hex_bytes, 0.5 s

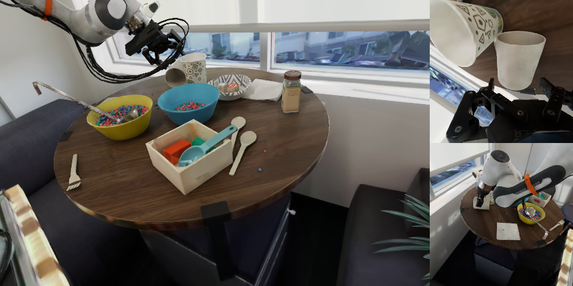R -178 281 898, 45 86 25, -89 43 13, 88. Camera 354, -7 60 80, 99 11 0

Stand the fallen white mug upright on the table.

85980B90D7FF7FB812001
